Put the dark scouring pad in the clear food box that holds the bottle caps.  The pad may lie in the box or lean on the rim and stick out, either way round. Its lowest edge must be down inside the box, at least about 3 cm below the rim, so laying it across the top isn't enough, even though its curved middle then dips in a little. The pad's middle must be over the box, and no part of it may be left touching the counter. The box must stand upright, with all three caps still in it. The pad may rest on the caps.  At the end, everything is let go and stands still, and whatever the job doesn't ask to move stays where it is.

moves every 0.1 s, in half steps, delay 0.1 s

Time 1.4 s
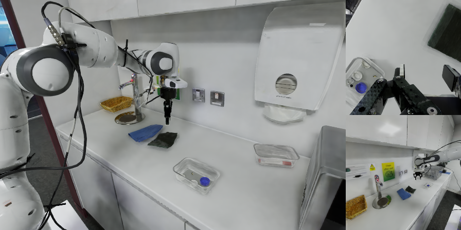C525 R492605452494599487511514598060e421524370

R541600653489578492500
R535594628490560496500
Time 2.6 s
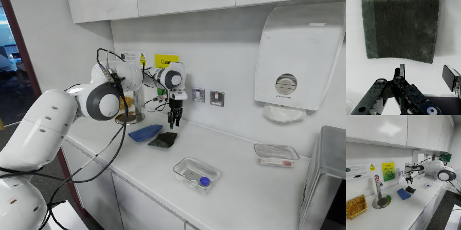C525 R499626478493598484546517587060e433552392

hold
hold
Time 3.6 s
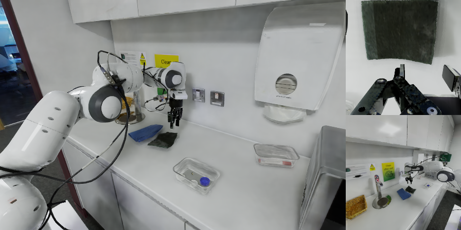C525 R498627479492598483546518587060e434554393

R493580493
R495580493
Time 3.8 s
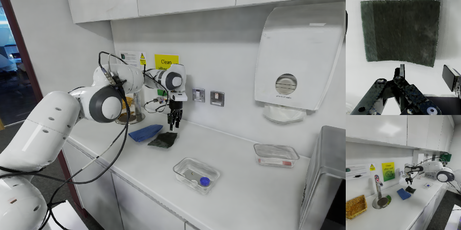C525 R498632478491598483547519586060e434554394

R495570493
R495550493
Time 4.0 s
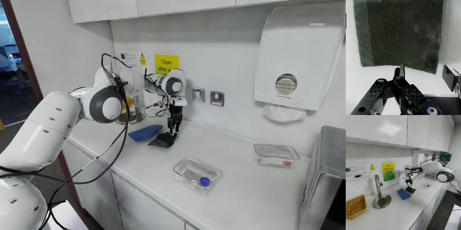C525 R498638478491598482547520586060e434555394

R497532495
R496518497505500497460
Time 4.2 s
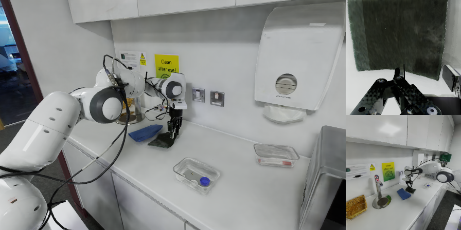C525 R497641477491598482547520586060e434555394

R498510498505500497460
R498504498505500497460
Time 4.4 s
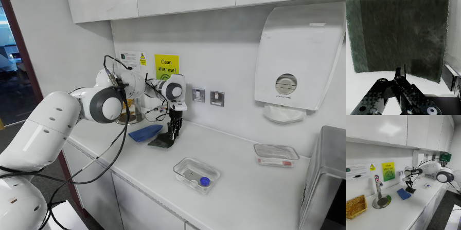C525 R498642477491598482547520586048e434555394

R496502497504500499460
R496500497504500499463
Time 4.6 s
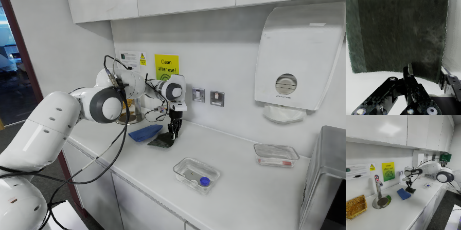C525 R498642478491598483547519586027e434555394

R495502495502500498473
R493504491500500500484
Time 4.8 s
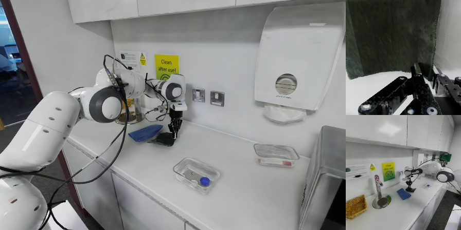C525 R498641478492598485547517586007e433554394

R491508490500500500494
R493510491498500502495
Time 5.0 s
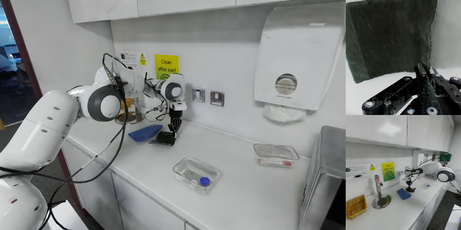C525 R498641478493599485547517587005e433552393

R495510493498500502495
R499506496498500502495
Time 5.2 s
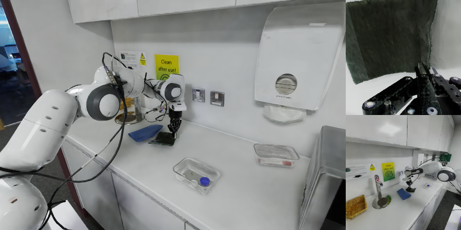C525 R497642477492599485547517586005e433552393

R500504498
hold
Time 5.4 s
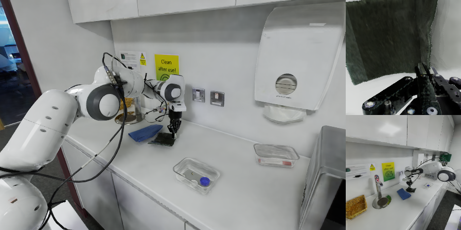C525 R497642477492598484547518586005e433552393

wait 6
R502484498
R505468495
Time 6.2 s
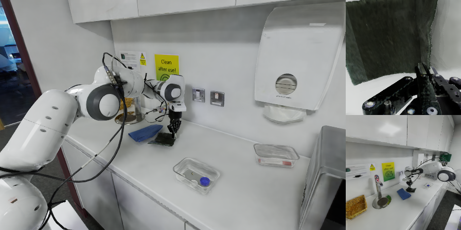C525 R497642477492598484547518586005e433552393

R508434487
R514404480
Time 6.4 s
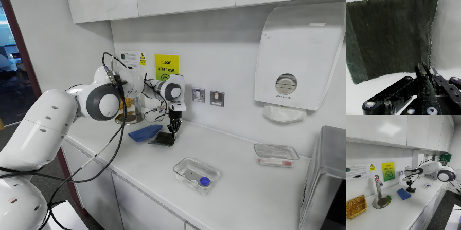C525 R497640477492598484547518586005e433551392

R525368458500506502496
R534344441497510506496
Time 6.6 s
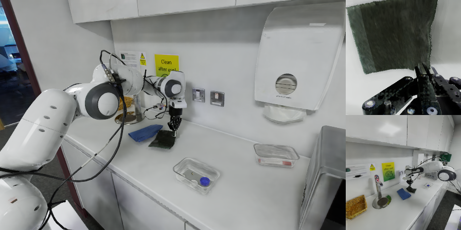C525 R498633474492598483549519585005e432549391

R549346413497514508496
R558358396496516510496
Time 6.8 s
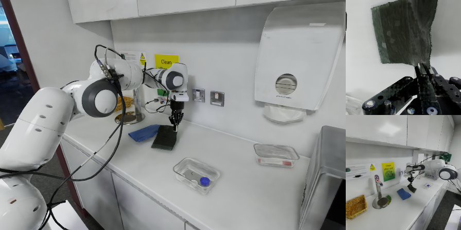C525 R502621468490598482552521583005e433546388

R567394377496516512496
R573422366498516512496
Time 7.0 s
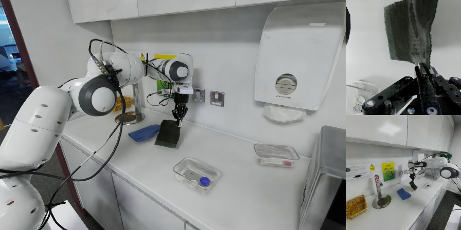C525 R507611459487597481556523579005e435544385

R577450359498514512496
R577468355498514512496
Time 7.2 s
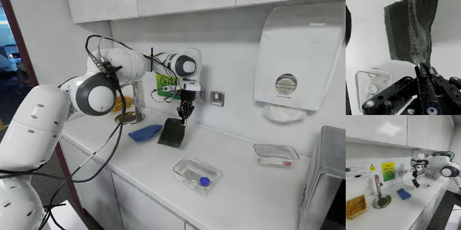C525 R514607448484597480560526576005e438542381

R576480352496514513496
R572488352496514513496
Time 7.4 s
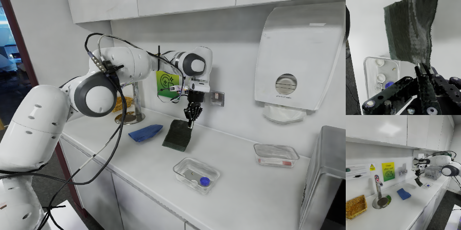C525 R521606436480596479563529572005e441542377

R571494354498514512496
R575500356498514512496
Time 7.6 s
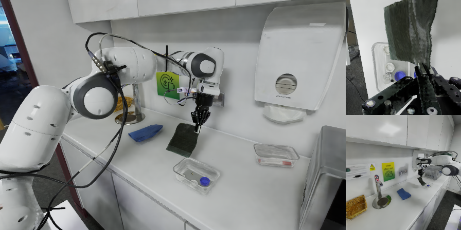C525 R527605423476595479566532568005e443541374

R568508375498512510496
R560514397499510508496
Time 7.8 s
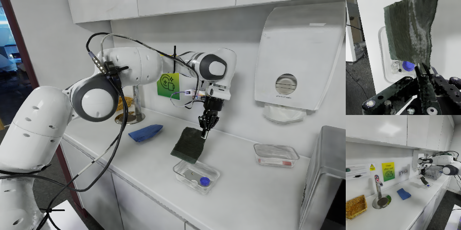C525 R532606411473594479568534565005e446542370

R546512431501504506495
R536508457
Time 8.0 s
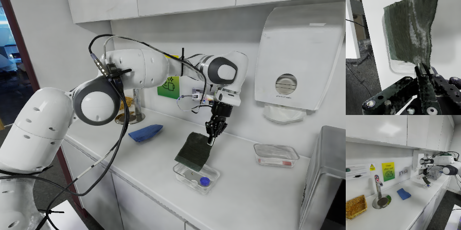C525 R536607403470593479570536562005e449543368

R523502484
R514496498
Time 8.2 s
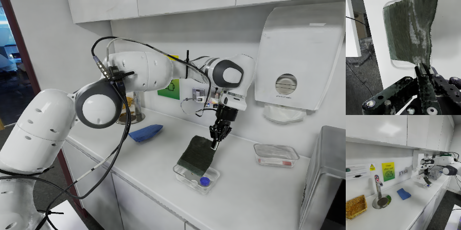C525 R538608400469593480570537562005e450544367

R509494506
R507492507
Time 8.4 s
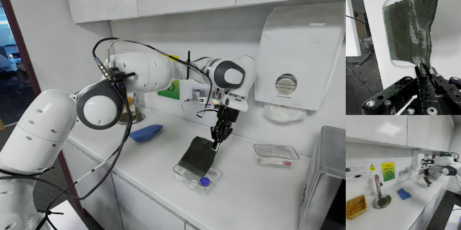C525 R538608401469593480569537562005e451545367

R507494505
R506498501
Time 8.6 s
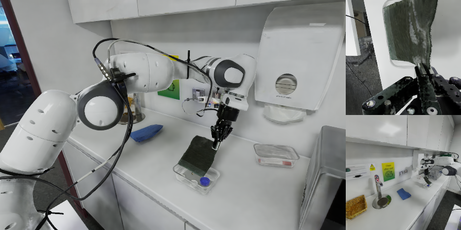C525 R538607401470593480569536563005e451545368

R504500499
hold
